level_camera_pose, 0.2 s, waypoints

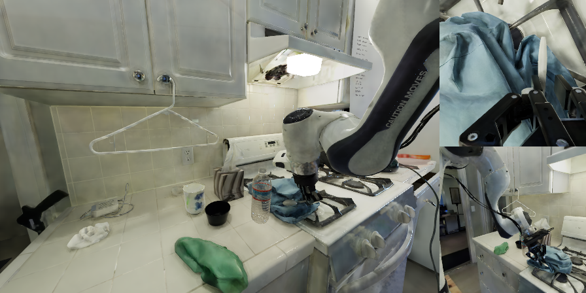R 312 290 482, 33 88 33, 5 33 -94, 23. Camera 350, -1 16 99, 100 4 0
R578573370533588533505533406023

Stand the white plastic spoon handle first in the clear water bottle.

R579574372533588533505534406023
